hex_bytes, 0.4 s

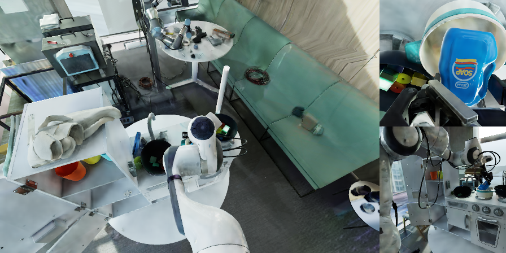R 43 712 425, 2 90 44, -100 0 6, 65. Camera 1284, 0 82 57, 100 0 0

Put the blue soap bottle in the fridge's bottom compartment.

7BA7FE75F800800800B88
